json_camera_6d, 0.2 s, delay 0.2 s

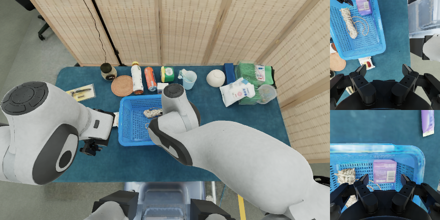R 39 90 794, 3 47 88, 3 88 -47, 78. L -226 92 555, 0 35 94, -14 93 -35, 85. Camera 858, -1 -36 -93
{"right": {"position": [0.039, 0.090, 0.794], "rotation": [0.999, -0.045, -0.012, 0.034, 0.880, -0.474], "gripper": 0.078}, "left": {"position": [-0.226, 0.092, 0.555], "rotation": [0.990, 0.128, -0.051, -0.138, 0.928, -0.345], "gripper": 0.085}}

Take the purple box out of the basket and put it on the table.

{"right": {"position": [0.040, 0.098, 0.815], "rotation": [0.999, -0.046, -0.012, 0.035, 0.880, -0.473], "gripper": 0.078}, "left": {"position": [-0.226, 0.092, 0.555], "rotation": [0.990, 0.128, -0.051, -0.138, 0.928, -0.346], "gripper": 0.085}}
